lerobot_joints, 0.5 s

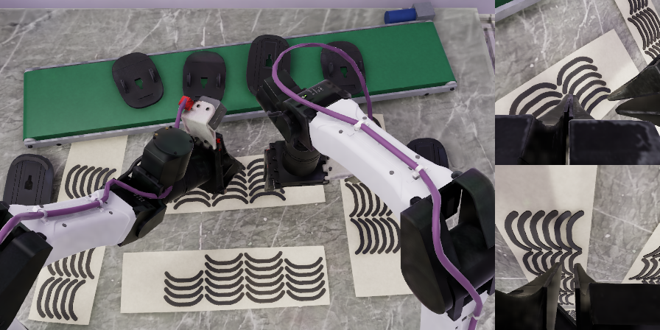R joints 33 116 90 -65 -1 116, 315 -59 59, -1 1 -100, -99 -11 1, 15. L joints -36 102 44 29 8 -25, 345 6 64, 62 -63 -46, -46 -77 43, 0. Camera 2 -5 863, 39 -1 -92, 3 -100 2
{"right_j1.pos": 33.0, "right_j2.pos": 116.4, "right_j3.pos": 90.3, "right_j4.pos": -64.7, "right_j5.pos": -0.7, "right_j6.pos": 116.3, "right_grip.pos": 17, "left_j1.pos": -35.8, "left_j2.pos": 101.9, "left_j3.pos": 44.5, "left_j4.pos": 29.3, "left_j5.pos": 8.3, "left_j6.pos": -24.7, "left_grip.pos": 0}

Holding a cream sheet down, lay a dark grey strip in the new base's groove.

{"right_j1.pos": 33.0, "right_j2.pos": 116.5, "right_j3.pos": 90.3, "right_j4.pos": -65.1, "right_j5.pos": -0.2, "right_j6.pos": 116.2, "right_grip.pos": 16, "left_j1.pos": -35.8, "left_j2.pos": 101.9, "left_j3.pos": 44.5, "left_j4.pos": 29.3, "left_j5.pos": 8.3, "left_j6.pos": -24.7, "left_grip.pos": 0}
